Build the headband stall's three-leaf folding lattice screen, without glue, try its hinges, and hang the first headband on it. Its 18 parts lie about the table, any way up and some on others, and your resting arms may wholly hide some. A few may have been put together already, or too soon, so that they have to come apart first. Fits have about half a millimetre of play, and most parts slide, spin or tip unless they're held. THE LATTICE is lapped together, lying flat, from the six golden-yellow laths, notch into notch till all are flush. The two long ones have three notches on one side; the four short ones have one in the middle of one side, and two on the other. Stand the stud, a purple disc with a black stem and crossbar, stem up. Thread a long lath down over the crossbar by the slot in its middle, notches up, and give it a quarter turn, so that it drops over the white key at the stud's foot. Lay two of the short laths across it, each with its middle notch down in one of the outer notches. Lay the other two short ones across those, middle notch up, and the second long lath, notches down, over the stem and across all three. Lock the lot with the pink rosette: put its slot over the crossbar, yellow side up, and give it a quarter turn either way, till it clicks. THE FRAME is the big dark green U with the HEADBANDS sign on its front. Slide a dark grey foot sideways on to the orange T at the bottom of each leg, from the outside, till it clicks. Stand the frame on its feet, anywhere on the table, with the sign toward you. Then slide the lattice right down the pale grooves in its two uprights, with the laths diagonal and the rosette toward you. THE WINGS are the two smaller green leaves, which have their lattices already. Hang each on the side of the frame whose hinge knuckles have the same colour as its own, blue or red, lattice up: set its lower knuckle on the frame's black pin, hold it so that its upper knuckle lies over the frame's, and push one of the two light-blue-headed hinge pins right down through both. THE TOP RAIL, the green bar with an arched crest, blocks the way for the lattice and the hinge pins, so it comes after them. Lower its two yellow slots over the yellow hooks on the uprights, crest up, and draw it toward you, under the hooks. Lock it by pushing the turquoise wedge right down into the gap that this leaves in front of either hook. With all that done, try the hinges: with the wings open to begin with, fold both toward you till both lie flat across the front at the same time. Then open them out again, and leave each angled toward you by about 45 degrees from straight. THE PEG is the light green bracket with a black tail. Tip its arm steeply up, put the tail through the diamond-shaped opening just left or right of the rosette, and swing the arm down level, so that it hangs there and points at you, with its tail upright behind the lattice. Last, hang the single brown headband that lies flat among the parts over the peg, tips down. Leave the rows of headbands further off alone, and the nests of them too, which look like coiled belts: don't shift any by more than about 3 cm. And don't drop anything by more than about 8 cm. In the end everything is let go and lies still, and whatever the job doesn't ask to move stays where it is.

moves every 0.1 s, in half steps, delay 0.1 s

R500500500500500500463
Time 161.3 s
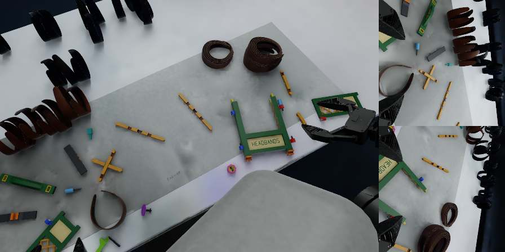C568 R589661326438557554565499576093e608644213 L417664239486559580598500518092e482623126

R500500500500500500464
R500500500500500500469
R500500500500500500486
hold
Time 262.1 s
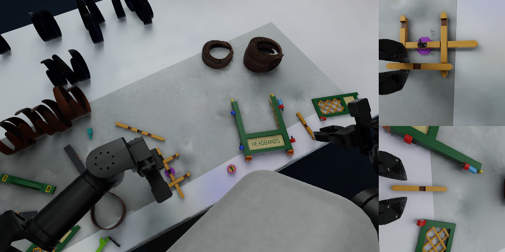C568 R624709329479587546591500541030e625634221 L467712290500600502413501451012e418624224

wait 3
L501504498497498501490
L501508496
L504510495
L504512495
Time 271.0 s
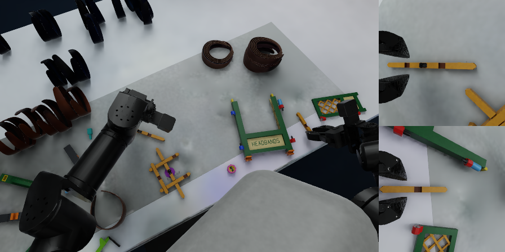C568 R621717332480587546592500540030e623637225 L444708332476597508467500406030e439621246

R501500504500502500470
R501500503500500500480
R502500501500500500490
R502500501500500500490
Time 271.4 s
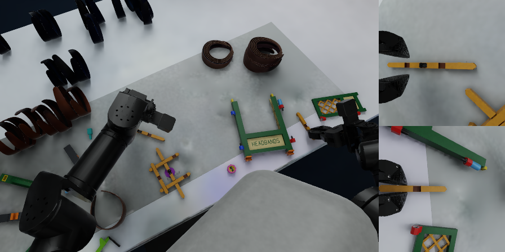C568 R621717333480587546592500539011e623637225 L444708332476597508467500406030e439621246

R500500500500500500490
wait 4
R504490495
R506478489
R505472487
R502480490
R500492494
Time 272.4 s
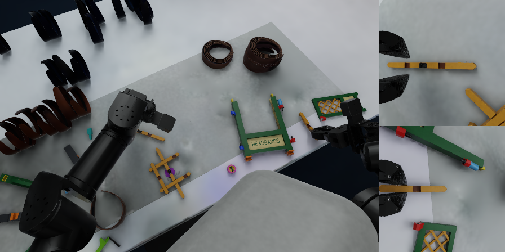C568 R622714332481587546592500540011e623636224 L444708332476597508467500406030e439621246

hold
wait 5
R494494500e499498496
R476480496506502502490e502492482
R453464489509504505490e502484465
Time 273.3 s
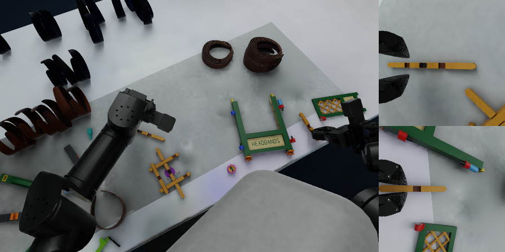C568 R621712331480586547592500539012e624635222 L444708332476597508467500406030e439621246

R434452476508504507490e504476453
R421440465508504507490e505470446
R413436451505502508490e502466441
R412438442504500508490e502462443
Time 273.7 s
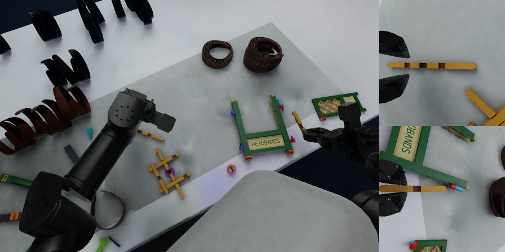C568 R606702325476582552593504536012e624631213 L444708332476597508467500406030e439621246

R421444443e501464449
R436456447499498502490e501470462
R461472467e500480477
R490490488e502490490
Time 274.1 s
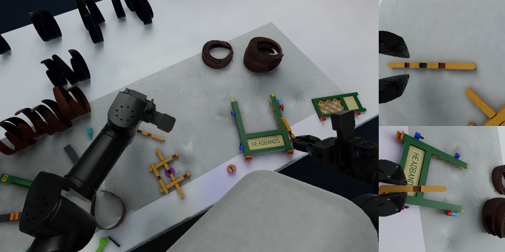C568 R591692315473581552593507537012e624625205 L444708332476597508467500406030e439621246

hold
hold
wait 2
R484506498499502502490e489514502
R437522492495504502490e462550510
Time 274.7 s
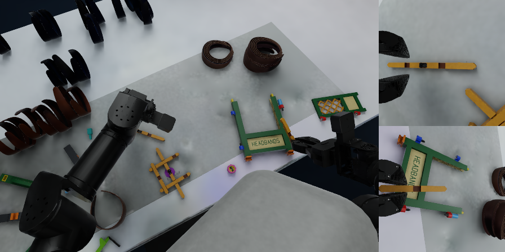C568 R590691314474581552593507536012e623625204 L444708332476597508467500406030e439621246

R377526487495504502490e430586523
R336508494499498504490e408600537
R338486501502492505490e407590545
R384476509505492504490e433560537
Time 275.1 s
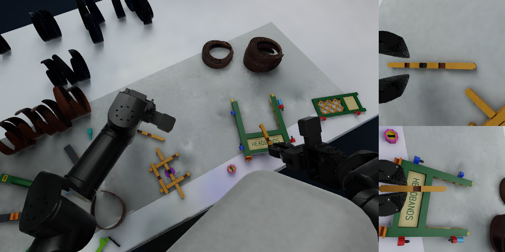C568 R568695310475583550594508534012e612638208 L444708332476597508467500406030e439621246

R446484508e469526521
R484494503
hold
hold
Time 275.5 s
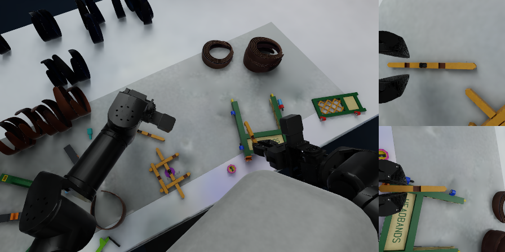C568 R558693311473582550593508537012e604645212 L444708332476597508467500406030e439621246

hold
R490502503e494504504
R468504507501500503490e491510512
R433510514502498507490e485516522
R402514513501494509490e481522534
R375514510500492511490e477526545
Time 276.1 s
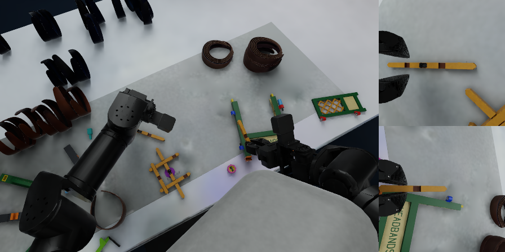C568 R549694313471581551592510537012e602647215 L444708332476597508467500406030e439621246

R357516501500492511490e473526550
R349518488497490508490e469526555
R348522468495488502490e468524559
R358522457496490499490e468520559
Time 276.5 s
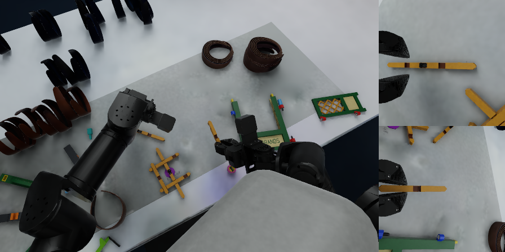C568 R522697313465579550590515540012e596652225 L444708332476597508467500406030e439621246

R374526441496488494490e469516555
R398530431494486487490e471514556
R423532431495488483490e473510552
R444532437498490482490e477506545
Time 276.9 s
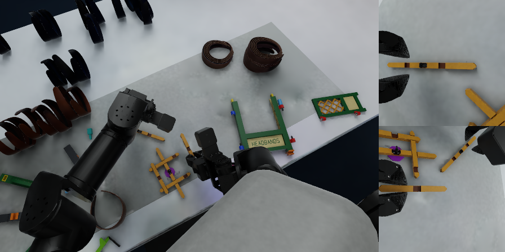C568 R499703302467583545588510546012e590656236 L444708332476597508467500406030e439621246

R465530445500490483490e483504536
R481522459501492485490e488502527
R494514476500496489490e494500517
R499508491e497500508
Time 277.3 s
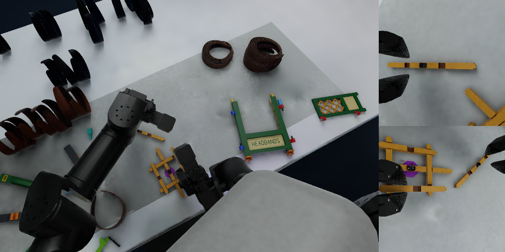C568 R493707292474586543587501550012e586657242 L444708332476597508467500406030e439621246

R501504498
hold
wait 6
R502506501
R500512500
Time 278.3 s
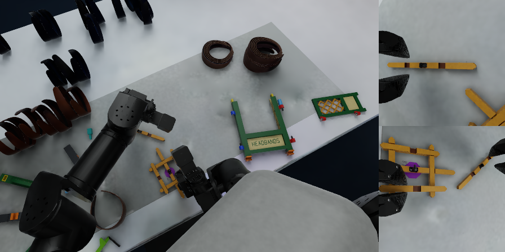C568 R493708291475587543586500550012e586657243 L444708332476597508467500406030e439621246

R501514498
R501512498
R501512498e512498515
R501512498e513496517
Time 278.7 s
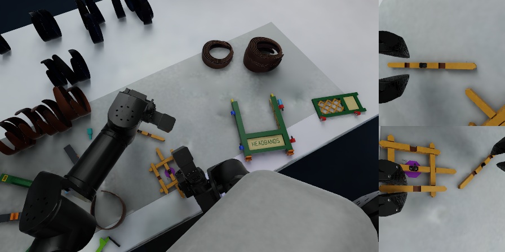C568 R493710292475587543587500550012e586657243 L444708332476597508467500406030e439621246

R501510498
R498508499
R498508499
R500508500
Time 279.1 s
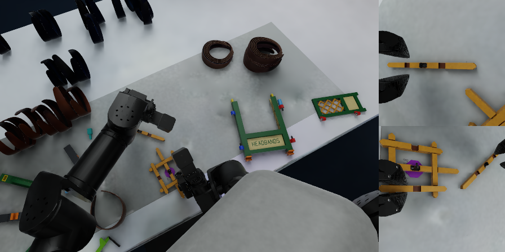C568 R493712291475587543587500550012e588656245 L444708332476597508467500406030e439621246

R500508500
R500508500
R500508500e510498512
R501508498e510496514
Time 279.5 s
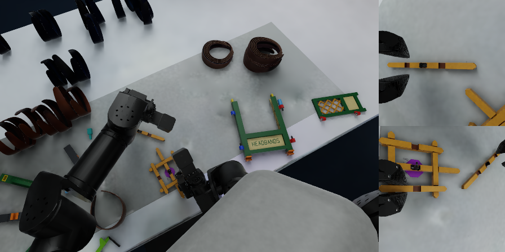C568 R493714291475587543587500550012e588656245 L444708332476597508467500406030e439621246

R500508500
R500506500
hold
hold
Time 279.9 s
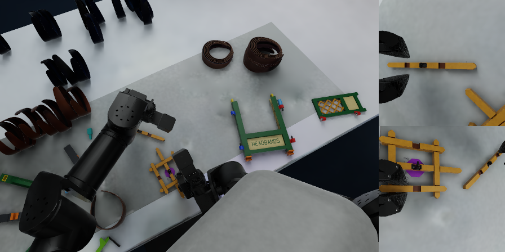C568 R493715291475587543586500550012e589656247 L444708332476597508467500406030e439621246

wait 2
R500504500
R500508500
R500508500
R500508500
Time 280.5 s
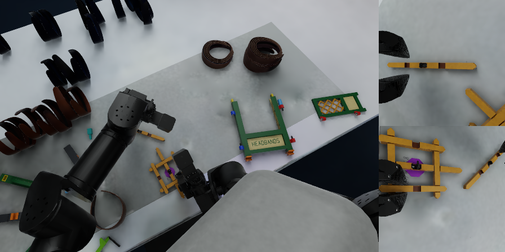C568 R493716291475587543586500550012e589656247 L444708332476597508467500406030e439621246

R500508500
R500506500
hold
Re505498510
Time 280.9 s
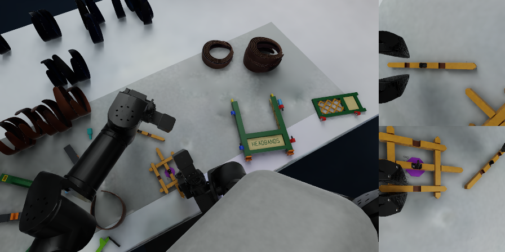C568 R493717291475587543586500550012e589656247 L444708332476597508467500406030e439621246

Re505498508
hold
hold
hold
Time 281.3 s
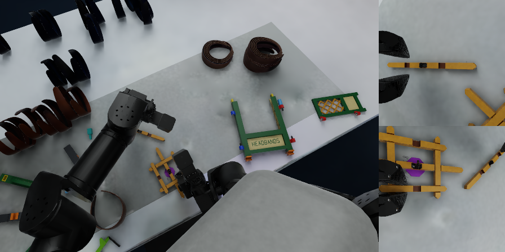C568 R493717292475587543586500550012e589656248 L444708332476597508467500406030e439621246

hold
R500500500
R500500500500500500514
R500500500500500500508
R500500500500500500505
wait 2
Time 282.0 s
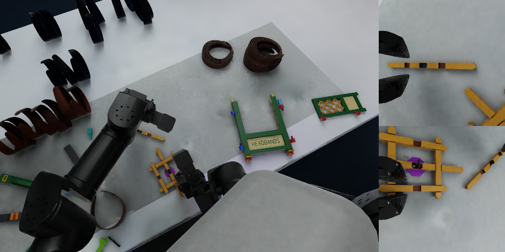C568 R493717291475587543586500550019e590656248 L444708332476597508467500406030e439621246

hold
R501488496
R505478491
R505472487
R507472488
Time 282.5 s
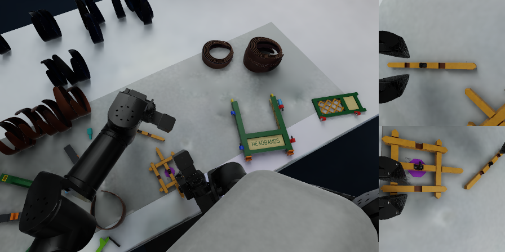C568 R493715290475587543586499550019e590655248 L444708332476597508467500406030e439621246

R507472488
R504484495
R502494501
hold
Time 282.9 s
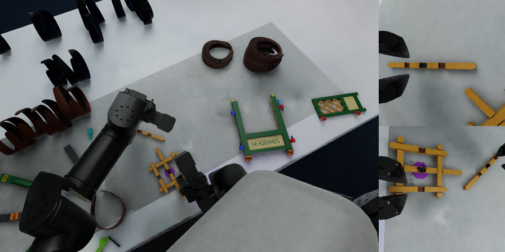C568 R494711288475587543586500550019e591655247 L444708332476597508467500406030e439621247

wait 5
L495512502
L492526504
L493530502
L496526501
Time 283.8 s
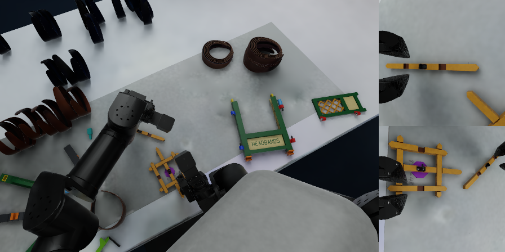C568 R494711288475587543586500550019e591655247 L443711333476597508467500406030e441621247

L496520501
L496512499
L496512499
L498512499
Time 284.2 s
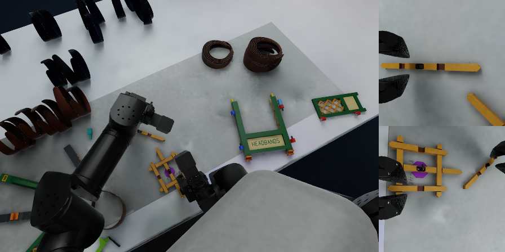C568 R494711288475587543586500550019e591655247 L442714333476597508467500406030e443622248

L498512499
L498512499
L498512499
L498512499
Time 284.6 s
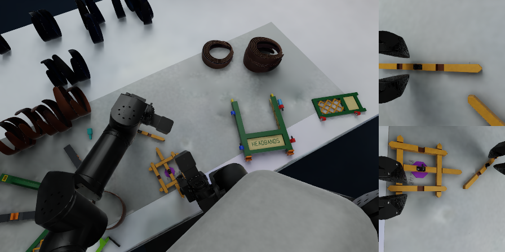C568 R494711288475587543586500550019e591655247 L442716334476597508467500406030e445622249

L500508500500500500470
L501502498500500500470
L501500498500500500480
L498500499500502500489
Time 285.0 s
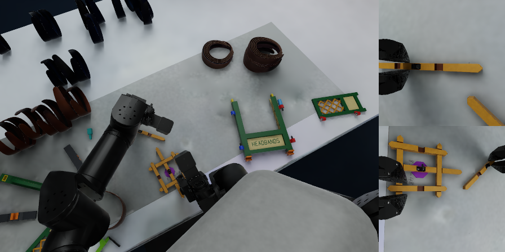C568 R494711288475587543586500550019e591655247 L442717334476597508467500406012e446622249

L496502499500500500489
L498500499499500502489
hold
hold
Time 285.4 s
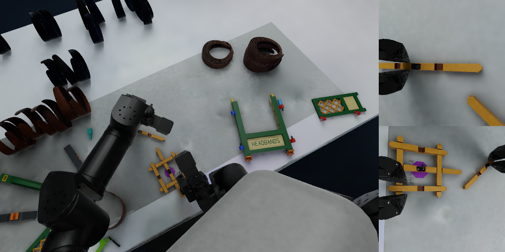C568 R494711288475587543586500550019e591655247 L442718334476597508467500406012e445622249

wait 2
L512478490497494484490
L523456477495490468490
L523444478497488463490
L524444481499486463490
